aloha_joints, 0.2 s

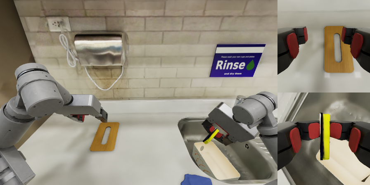R joints 151 -84 64 86 12 -111 -102, 724 -454 -25, 55 -11 -83, -70 -60 -38, 2. L joints -151 -96 139 -105 -15 122 -55, 710 239 112, 64 -1 -77, -6 -100 -4, 106. Torso joints 500. Base. Camera 124 -1 556, 90 -1 -44, -2 -100 -1
[-2.630, -1.670, 2.431, -1.838, -0.257, 2.135, -0.964, 1.00, 2.641, -1.458, 1.109, 1.508, 0.212, -1.937, -1.788, 0.02, 0.500, 0.000, 0.000, 0.000]

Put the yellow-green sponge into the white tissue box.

[-2.630, -1.670, 2.431, -1.838, -0.257, 2.135, -0.964, 1.00, 2.594, -1.431, 1.103, 1.615, 0.224, -1.950, -1.846, 0.00, 0.500, 0.000, 0.000, 0.000]
